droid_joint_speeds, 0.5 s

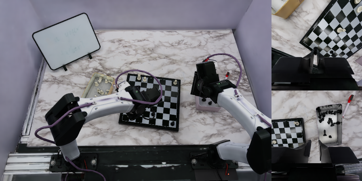R joints 16 71 47 -31 16 23, 294 -256 107, 60 -12 -79, -21 -98 -1, 31. L joints -62 100 71 -58 -26 -93, 198 46 73, 41 18 -89, 54 -84 8, 12. Camera -169 45 953, 48 -1 -88, -2 -100 1

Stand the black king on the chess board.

[-0.22, 0.25, 0.22, -0.16, -0.07, 0.01, 0.66, 0.00, 0.00, 0.00, 0.02, -0.01, 0.01, 1.00]
